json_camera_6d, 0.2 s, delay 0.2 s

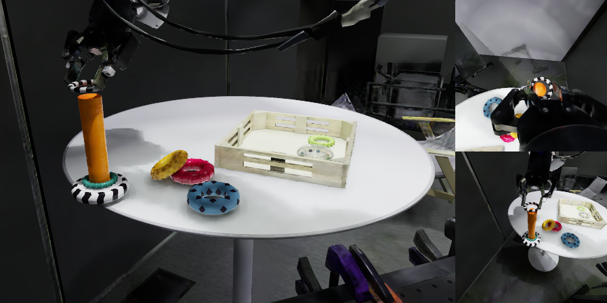R -243 -118 676, -26 92 -29, -92 -14 37, 59. Camera 366, 1 -93 -38
{"arm": {"position": [-0.243, -0.118, 0.676], "rotation": [-0.301, -0.369, -0.880, -0.916, -0.145, 0.374], "gripper": 0.059}}

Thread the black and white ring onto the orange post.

{"arm": {"position": [-0.239, -0.102, 0.681], "rotation": [-0.302, -0.366, -0.880, -0.916, -0.145, 0.375], "gripper": 0.018}}
